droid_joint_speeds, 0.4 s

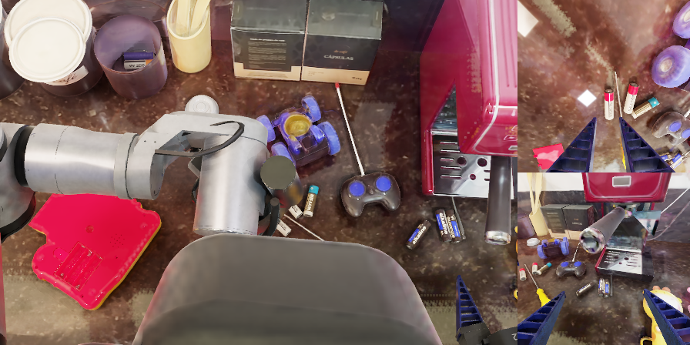R joints 66 -45 -12 -137 6 -17 -46, 238 -314 124, 92 27 -28, 28 -96 -1, 103. L joints -76 37 -68 -113 66 83 -53, 310 -14 49, 15 -12 -98, 76 -62 20, 31. Camera 61 -13 931, 34 2 -94, 7 -100 0

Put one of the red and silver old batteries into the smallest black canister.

[0.00, 0.00, 0.00, 0.00, 0.00, 0.00, 0.00, 0.00, 0.10, 0.03, -0.07, -0.04, -0.19, -0.12, -0.02, 0.69]
